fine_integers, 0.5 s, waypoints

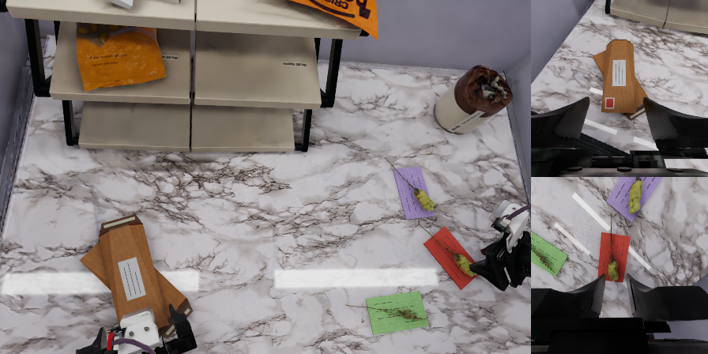R 285 -350 63, 43 41 -80, 70 -71 1, 41. L 180 305 82, 88 28 -39, 31 -95 1, 104. Camera 144 210 858, 35 -15 -92, -3 -99 15
28483,-35019,6274,-25758,-10657,-8574,4106,17953,30470,8220,-24525,-3956,-16331,10400

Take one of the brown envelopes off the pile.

28104,-34912,5521,-25756,-10649,-8514,4002,18163,29805,8250,-24827,-3769,-16542,10400
